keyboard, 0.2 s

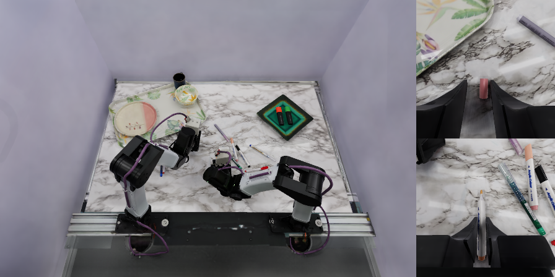R 57 947 398, -13 50 86, 99 -1 16, 14. L -60 947 542, 23 51 83, 96 0 -27, 36. Camera 966, 1 87 50, 100 -1 0

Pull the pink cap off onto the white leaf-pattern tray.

R> d1 r1 w1 z23
